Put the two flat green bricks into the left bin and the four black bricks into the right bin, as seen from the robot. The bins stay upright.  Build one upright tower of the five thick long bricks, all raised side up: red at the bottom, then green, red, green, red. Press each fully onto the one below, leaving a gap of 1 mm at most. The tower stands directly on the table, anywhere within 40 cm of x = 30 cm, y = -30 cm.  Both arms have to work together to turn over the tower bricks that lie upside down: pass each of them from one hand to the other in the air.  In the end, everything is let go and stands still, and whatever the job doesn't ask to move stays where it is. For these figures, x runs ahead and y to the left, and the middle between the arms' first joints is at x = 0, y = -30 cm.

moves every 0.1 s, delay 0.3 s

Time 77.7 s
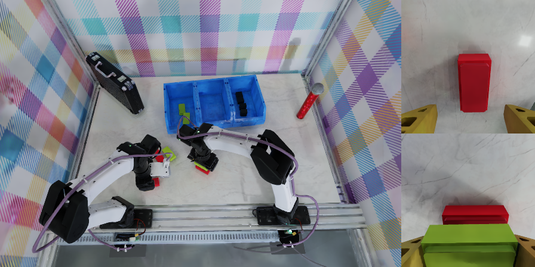C561 R499734340499600501586501449063 L444734322500600499519499402058

R502502498
R502502498
R502502498
R502502498
R502502498
R502502498
R502502498
R502502499
R502502499
R502502500
R502501500
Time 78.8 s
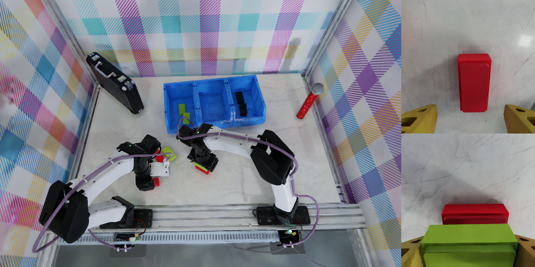C561 R499734339499600501586501448063 L444734322500600499519499402058

R502501499
R502501500
R502501500
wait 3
R502504499499500499490
R502506499498500498490
R502508499
R502509499
R501508500498500498490
R501509500
R501512500498499497490
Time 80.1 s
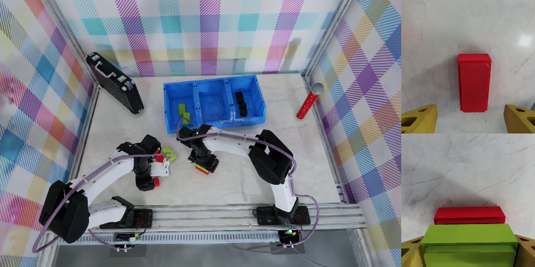C561 R500736338501600499586498448063 L444734322500600499519499402058

R502516499497500496490
R505521497496500494490
R507522495495500494490
R509525494495499493490
R510526494495499493490
R511528492494500492490
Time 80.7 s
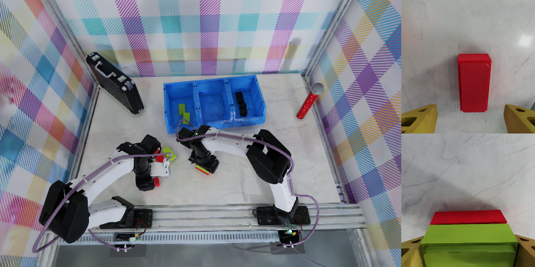C561 R500738338503600498586496448063 L444734322500600499519499402058

R513530491494500491490
R515532490493500491490
R516534489493500490490
R518536488492499489490
R518537488492499489490
R518537488492500489490
R518536488492500489490
R518536488492500489490
R518537488492500489490
R518536488492499489490
R518537488492499489490
R518537488492499489490
R518536488492500489490
R511523493495500493490 L501508500
R504509498498500498490 L502516500
R502506499499500499525 L503523500
R500504500500500500525 L506525505503499499500
R500504500500500500522 L509521509505499498500
R498501501 L510518511506498497500
R498486502 L509511512506498497460
R498471502 L508506511506499497460
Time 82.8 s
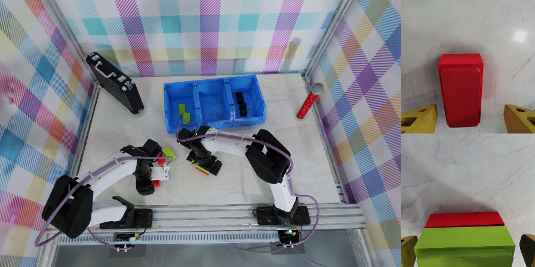C561 R501739338505600497586495449087 L442742319497600494519495402058

R510455510503498502500 L507502510505499497462
R519441519505497504500 L506501508504499498470
R538446529507495504500 L506501508504499498470
R551454539509493504500 L506501508504499498470
R561467539509491503500 L506487507504499498490
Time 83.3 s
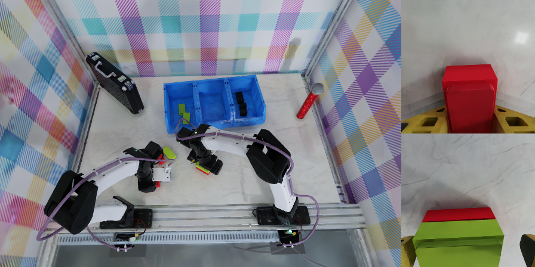C561 R503734338507600497586493450087 L443744320498600496520496402031

R567478531508488500500 L506472506504500498490
R567482522509486499500 L518455510506505496490
R565480517511485500500 L530443513507510494490
R562479511512485500500 L546450515507516492490
R559478509513486500500 L554462515505520492490
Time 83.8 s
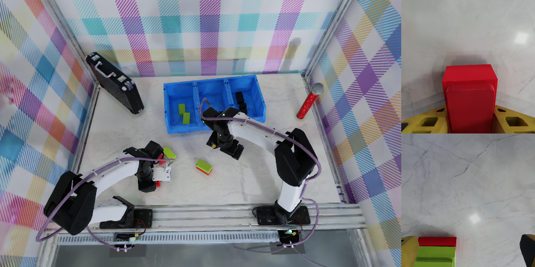C561 R525724349506600502587496451087 L444741321498600497519497402031

R551481508513487500500 L559473515504523492490
R544484507512488500500 L564477518505524491490
R532486508512489500500 L567475522507526488490
R524487510511491500500 L572473526509527486490
R512488512510493501500 L575473528509527485490
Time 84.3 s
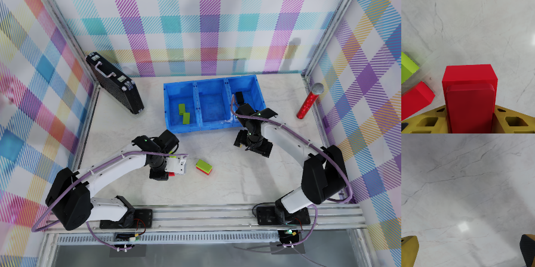C561 R553719348509599508592495461087 L465726329507600505492506400031

R504489514509495502500 L577473528509528485490
R500491514509496502500 L569486523506526491490
R499491513509497503500 L560498519504523498490
R499491513509498503500 L541512511500516505490
R499490513509498503500 L524518505498510510490
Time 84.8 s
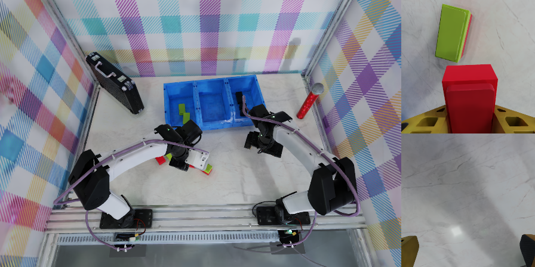C561 R559718348510599511594494467087 L489720338519598508463514408031

R499490513509499503500 L510516502498506511490
R499490513509499503500 L504512501499504511490
R499490513509499503500 L502508501499503509490
R499490513509499503500 L502505501500502507490
R499490513509499503500 L502502501500502505490
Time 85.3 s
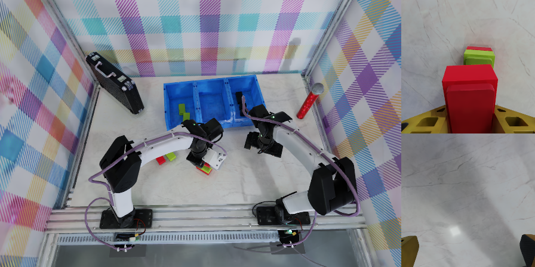C561 R559719347510599511595494468087 L500727341510599503450507414031

R499490513509499503500 L502500501500501504490
R499490513509499503500 L503498501
R499491511508499503500 L503497501
R499494508505499502500 L502497501
R499498505 L503497501
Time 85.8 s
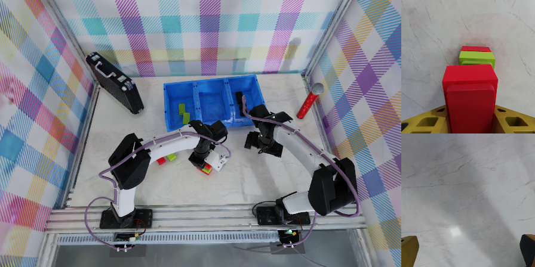C561 R559718348509599514595496468087 L500730341503600501449502414031

R499500503 L503497501
R499500502 L503497501
R499500502 L503497501
R499500502 L503497501
R499500502 L503497501
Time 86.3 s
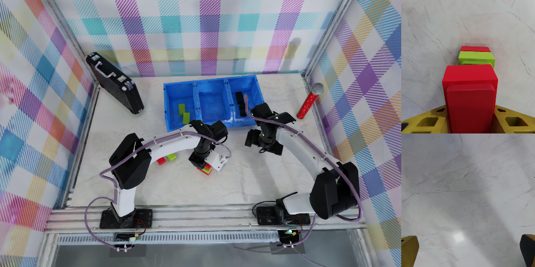C561 R559716350507598518595498469087 L499730340502600500449502414031

L503497501
R499500502
hold
hold
hold
hold
